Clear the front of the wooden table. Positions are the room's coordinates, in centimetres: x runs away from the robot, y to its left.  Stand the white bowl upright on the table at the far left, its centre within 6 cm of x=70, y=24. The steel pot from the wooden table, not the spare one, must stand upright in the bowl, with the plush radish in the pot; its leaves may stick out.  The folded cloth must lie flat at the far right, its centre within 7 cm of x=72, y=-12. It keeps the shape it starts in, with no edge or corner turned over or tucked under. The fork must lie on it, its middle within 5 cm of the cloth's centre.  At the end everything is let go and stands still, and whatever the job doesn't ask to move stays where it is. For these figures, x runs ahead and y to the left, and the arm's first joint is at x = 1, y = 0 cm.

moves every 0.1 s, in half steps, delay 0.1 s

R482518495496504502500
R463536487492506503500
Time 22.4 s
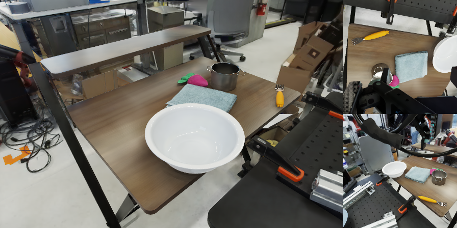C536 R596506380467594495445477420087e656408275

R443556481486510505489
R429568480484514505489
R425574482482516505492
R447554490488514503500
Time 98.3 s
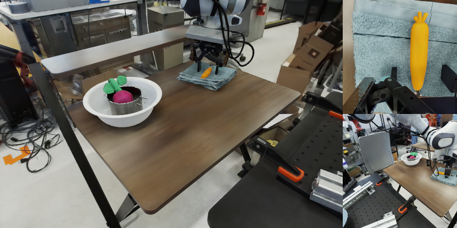C536 R537588443497600502409497542064e568464342

R523526514494494494500
R521526512494494494500
R521526510494494494500
R500500500500500500500
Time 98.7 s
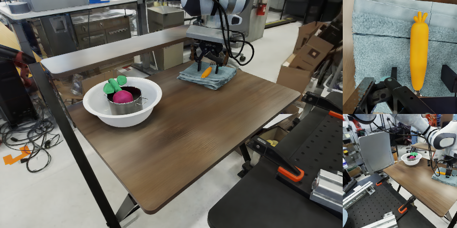C536 R537588444497600502409497542064e569465343

hold
hold
hold
hold
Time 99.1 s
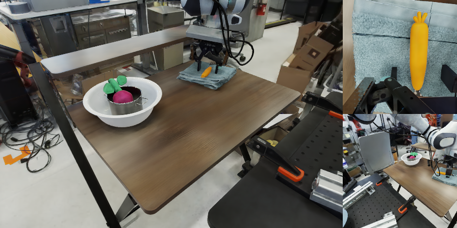C536 R537588444497600502409496542064e569465343

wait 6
R502502496
R502474498
R502446498
R507402493498500500509
R511364487498500498509
R520340474496500498517
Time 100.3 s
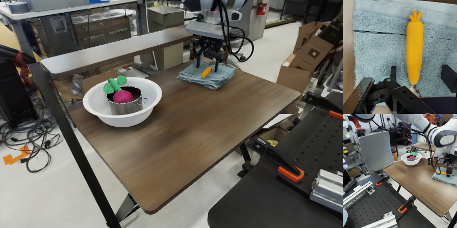C536 R536583445497600504409495541070e569462342

R529330460494500498510
R534348453494502500512
R536370451492502499500
R532414456492502497500
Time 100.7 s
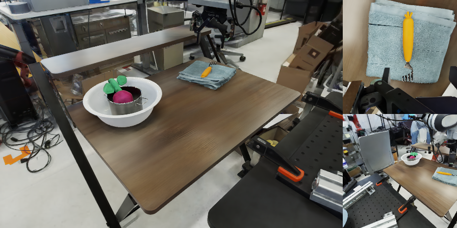C536 R538561444496600505409495541085e572448337

R527450466492502497500
R520476476494502496500
R517486483496500496500
R515488487496500496500
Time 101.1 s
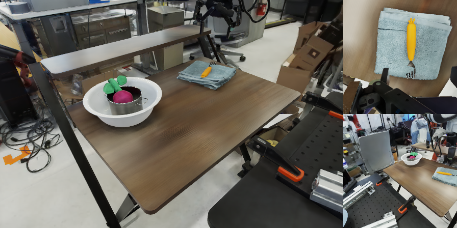C536 R539555441495600503409495541086e574441334

R513484491
R511482493
R506484494
R502490496
